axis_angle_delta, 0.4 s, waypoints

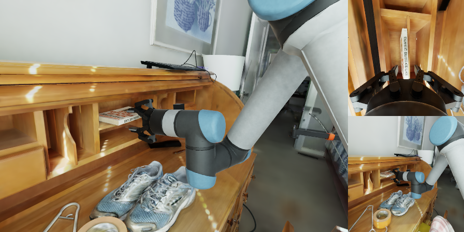R 675 -24 252, 98 -4 -18, -18 0 -98, 51. Camera 259 383 430, 51 -82 -26, -83 -55 7

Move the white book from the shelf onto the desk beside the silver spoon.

position: 1.3 0.1 0.0; rotation: 0.05 0.07 1.00 0.1; gripper: 4.4
